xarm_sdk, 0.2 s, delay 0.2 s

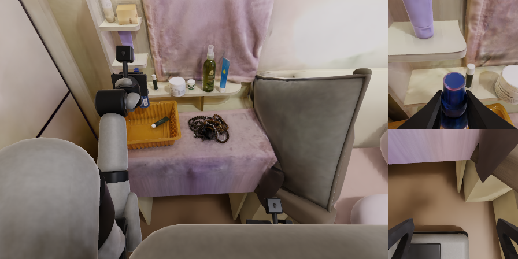R 284 -162 -111, 67 -1 -74, -1 -100 0, 89. L 642 253 206, 95 -1 -31, -2 -100 0, 25. Base. Camera 65 62 554, 70 0 -72, 0 -100 0
right.set_servo_cartesian([283.9, -162.4, -110.8, -179.9, -42.4, -0.7])
right.set_gripper_position(845)
left.set_servo_cartesian([642.1, 252.9, 205.9, 179.7, -71.9, -0.6])
left.set_gripper_position(240)
base.move(0.0, 0.0, 0.0)

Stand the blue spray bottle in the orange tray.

right.set_servo_cartesian([284.0, -162.5, -110.8, -179.9, -42.4, -0.7])
right.set_gripper_position(838)
left.set_servo_cartesian([626.3, 289.2, 181.8, 179.7, -72.0, -0.6])
left.set_gripper_position(0)
